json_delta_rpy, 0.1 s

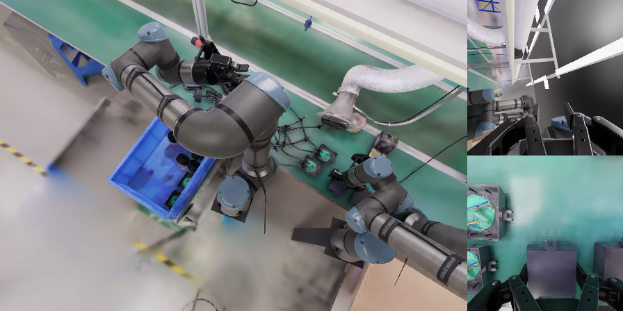R 236 -168 185, 0 0 -100, -21 -98 0, 73. L 295 326 675, 3 -93 37, -9 36 93, 44. Camera -112 215 1239, 28 11 -96, 35 -94 0

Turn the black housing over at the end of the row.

{"right": {"position": {"x": 0.4, "y": 0.0, "z": 0.1}, "grip": 0.38}}
